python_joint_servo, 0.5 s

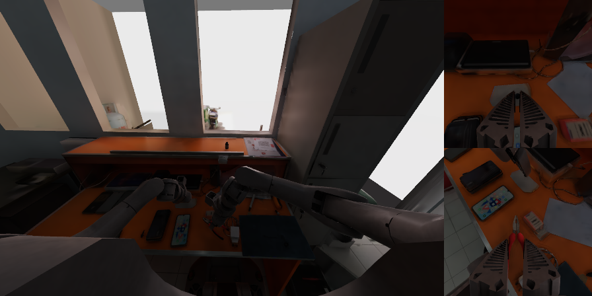R joints -41 -24 -68 -100 82 -74 -36, 173 66 70, 19 26 -95, 83 -56 1, 42. L joints 75 36 20 -100 -70 54 41, 341 248 67, 57 -1 -82, 0 -100 1, 12. Base. Camera -233 24 735, 89 1 -46, 1 -100 0
right.servo_j([-0.717, -0.419, -1.185, -1.741, 1.430, -1.291, -0.624])
right.gripper.move(0.042)
left.servo_j([1.302, 0.624, 0.354, -1.748, -1.223, 0.943, 0.709])
left.gripper.move(0.012)
base.move(0.000, 0.000, 0.000)

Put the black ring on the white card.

right.servo_j([-0.659, -0.348, -1.321, -1.629, 1.412, -1.161, -0.591])
right.gripper.move(0.000)
left.servo_j([1.288, 0.670, 0.379, -1.657, -1.163, 0.885, 0.580])
left.gripper.move(0.007)
